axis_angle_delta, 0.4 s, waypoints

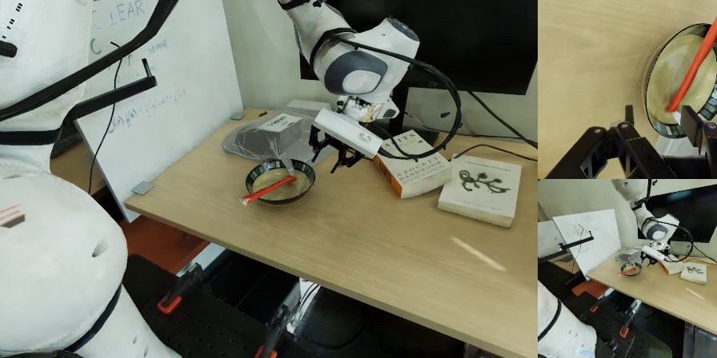R 582 -23 146, -4 43 -90, -7 90 44, 50. Camera -35 -304 602, 65 48 -58, 52 -85 -12

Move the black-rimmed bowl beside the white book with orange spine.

position: 2.2 2.0 -5.3; rotation: 0.88 0.09 0.47 6.5; gripper: 5.0
